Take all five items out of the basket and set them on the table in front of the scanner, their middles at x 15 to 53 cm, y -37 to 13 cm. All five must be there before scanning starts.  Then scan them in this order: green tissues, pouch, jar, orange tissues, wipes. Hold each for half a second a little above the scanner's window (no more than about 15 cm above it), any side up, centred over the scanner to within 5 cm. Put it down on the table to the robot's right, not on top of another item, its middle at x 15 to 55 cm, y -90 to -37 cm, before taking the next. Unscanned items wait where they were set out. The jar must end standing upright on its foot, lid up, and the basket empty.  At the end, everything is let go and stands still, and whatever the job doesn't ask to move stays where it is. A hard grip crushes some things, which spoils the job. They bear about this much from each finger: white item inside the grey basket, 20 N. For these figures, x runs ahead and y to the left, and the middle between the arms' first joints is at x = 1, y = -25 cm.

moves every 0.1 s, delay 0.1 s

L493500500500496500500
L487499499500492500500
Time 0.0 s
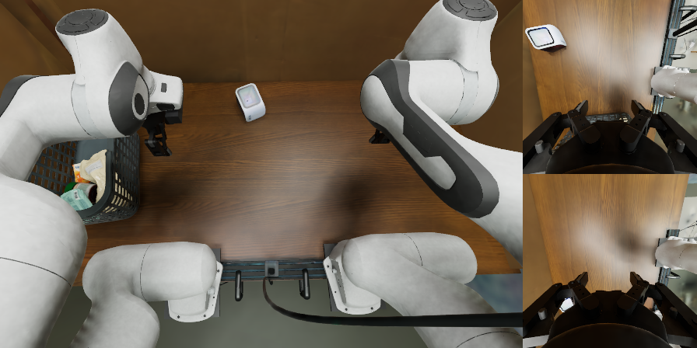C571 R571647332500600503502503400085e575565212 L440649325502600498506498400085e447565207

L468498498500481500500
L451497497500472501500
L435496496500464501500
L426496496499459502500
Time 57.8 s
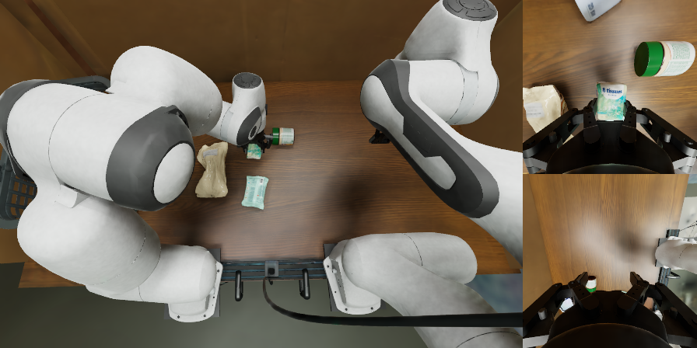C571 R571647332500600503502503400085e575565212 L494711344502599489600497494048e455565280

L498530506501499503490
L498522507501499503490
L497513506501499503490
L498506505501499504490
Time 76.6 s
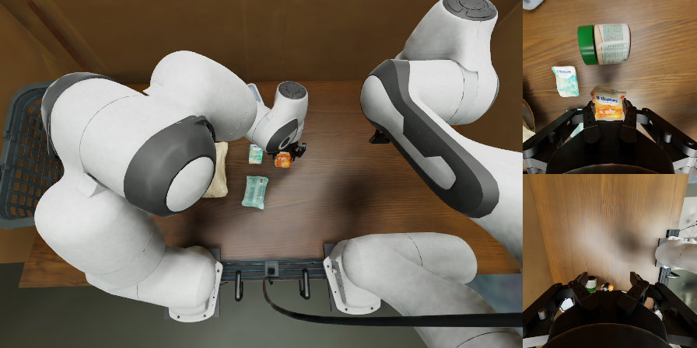C571 R571647332500600503502503400085e575565212 L521713336501599489599497489049e462568283

L500534506501499503490
L499525505501500503490
L499515504502500503490
L499509503502500503490
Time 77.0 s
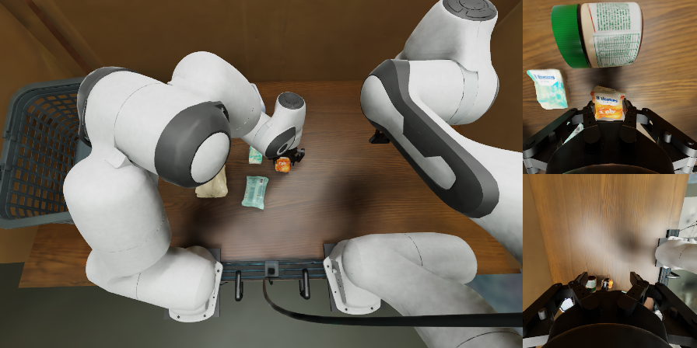C571 R571647332500600503502503400085e575565212 L522723337502599488599497490049e465574291

L498505502502500503524
L498503502502500504524
L497502502502500504523
L497502501502499504515
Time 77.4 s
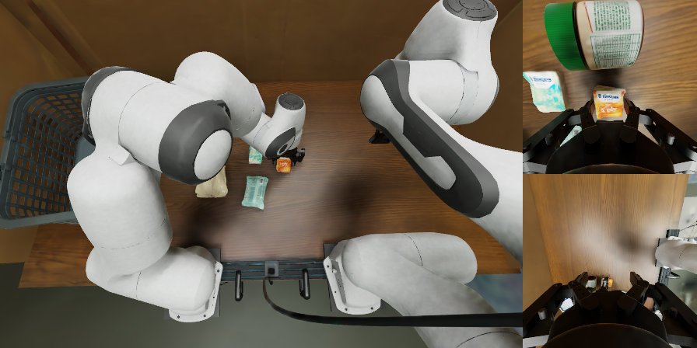C571 R571647332500600503502503400085e575565212 L522724337502599488599497489062e465575292

L498502500501499503506
L498502500
L498501500
L498501500
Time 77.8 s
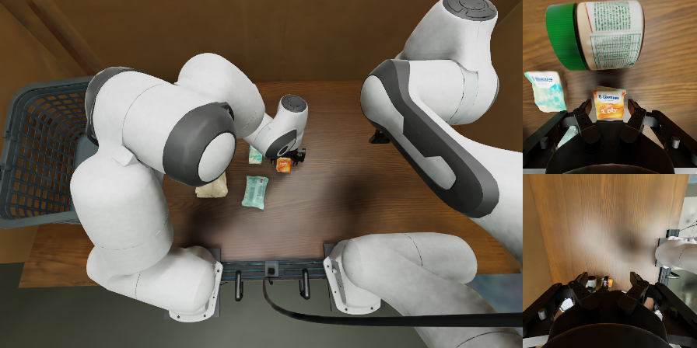C571 R571647332500600503502503400085e575565212 L522725337500599490599499490072e466575292

hold
hold
hold
hold
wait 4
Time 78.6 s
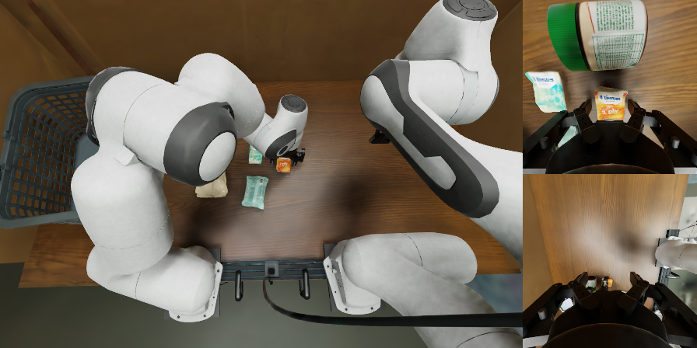C571 R571647332500600503502503400085e575565212 L521725337499599490600500490072e467575292

L500491501
L501482502
L495461502
L488440501
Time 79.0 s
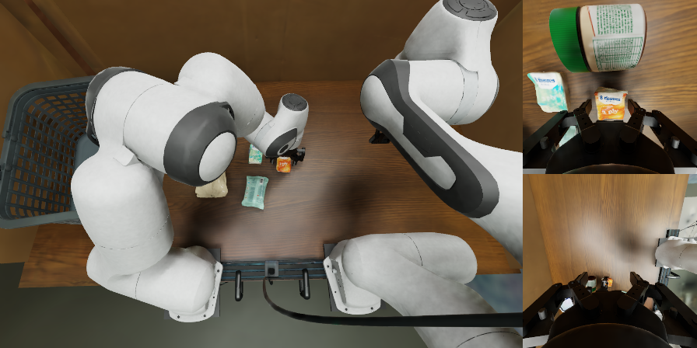C571 R571647332500600503502503400085e575565212 L521724338498599489600501490072e466574291

R494505501500497500493 L469424497502498499500
R488509502500493500493 L451417492503498499500
R471523505499484501495 L435417485504498499500
R456536509498476501500 L427419479504498499500
